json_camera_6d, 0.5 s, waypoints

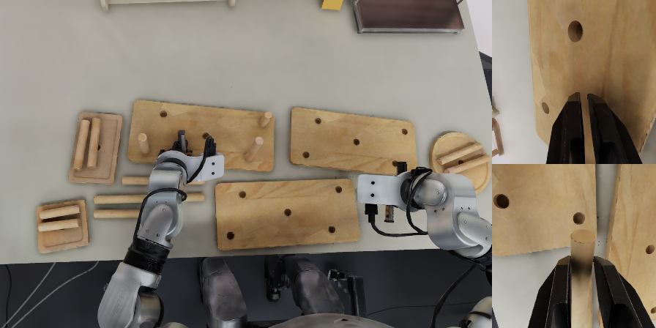R 242 53 663, -32 6 94, 5 -100 8, 15. L -130 -39 701, -3 -47 88, -5 88 47, 4. Camera 704, 16 -26 -95
{"right": {"position": [0.242, 0.053, 0.663], "rotation": [-0.945, -0.077, -0.318, 0.054, -0.995, 0.080], "gripper": 0.015}, "left": {"position": [-0.130, -0.039, 0.701], "rotation": [0.998, 0.031, 0.049, -0.050, 0.882, 0.468], "gripper": 0.004}}

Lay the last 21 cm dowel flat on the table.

{"right": {"position": [0.279, 0.085, 0.696], "rotation": [-0.988, -0.046, -0.146, 0.032, -0.995, 0.095], "gripper": 0.000}, "left": {"position": [-0.131, -0.036, 0.703], "rotation": [0.998, 0.027, 0.053, -0.048, 0.886, 0.461], "gripper": 0.005}}
